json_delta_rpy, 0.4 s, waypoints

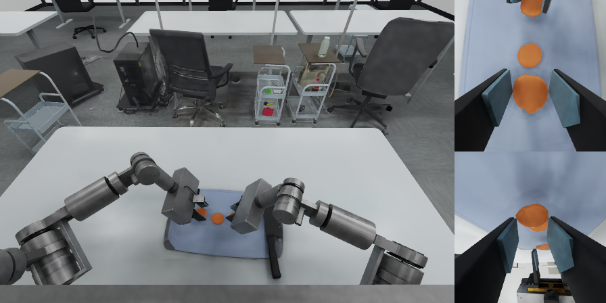R 419 -19 55, 20 49 -85, -93 38 0, 33. L 428 89 54, -4 -49 -87, -100 9 0, 43. Base. Camera 71 0 729, 69 0 -73, 0 -100 0

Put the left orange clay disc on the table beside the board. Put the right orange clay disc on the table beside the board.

{"right": {"position": {"x": -0.7, "y": -122.2, "z": 5.0}, "rotation": {"roll": -0.2, "pitch": -0.3, "yaw": 0.1}, "grip": 0.36}, "left": {"position": {"x": 40.3, "y": 117.3, "z": 5.6}, "rotation": {"roll": -0.1, "pitch": -0.2, "yaw": 27.4}, "grip": 0.49}}
